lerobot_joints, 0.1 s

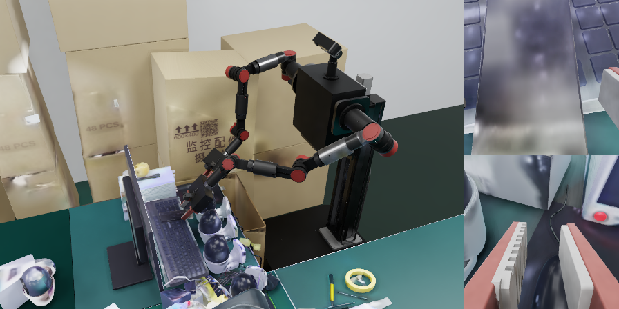R joints -4 105 98 77 5 -47 -11, 557 -94 122, 79 24 -56, 28 -96 -1, 17. L joints -133 -116 118 -41 20 55 -35, 694 94 136, 65 -11 -75, -16 -99 1, 70. Camera 957 1411 1335, -28 -78 -56, -94 34 0
{"right_j1.pos": -4.2, "right_j2.pos": 105.3, "right_j3.pos": 97.7, "right_j4.pos": 76.7, "right_j5.pos": 4.7, "right_j6.pos": -46.8, "right_j7.pos": -10.8, "right_grip.pos": 25, "left_j1.pos": -133.4, "left_j2.pos": -116.0, "left_j3.pos": 118.1, "left_j4.pos": -40.8, "left_j5.pos": 19.7, "left_j6.pos": 54.6, "left_j7.pos": -35.4, "left_grip.pos": 100}

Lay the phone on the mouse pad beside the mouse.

{"right_j1.pos": -4.6, "right_j2.pos": 104.3, "right_j3.pos": 97.4, "right_j4.pos": 76.7, "right_j5.pos": 3.2, "right_j6.pos": -47.0, "right_j7.pos": -10.1, "right_grip.pos": 23, "left_j1.pos": -134.4, "left_j2.pos": -116.0, "left_j3.pos": 118.0, "left_j4.pos": -37.7, "left_j5.pos": 19.7, "left_j6.pos": 52.2, "left_j7.pos": -36.5, "left_grip.pos": 100}
